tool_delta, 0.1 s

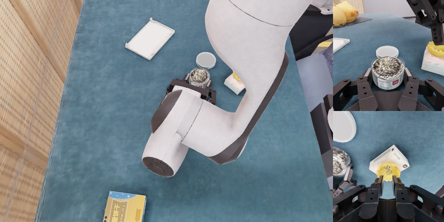R 211 594 443, 4 87 -49, 100 -1 7, 17. L 91 648 428, 33 37 87, 93 0 -36, 53. Camera 665, 0 89 46, 100 0 0

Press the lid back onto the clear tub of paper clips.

R503485477500507500541 L500500500500500500460
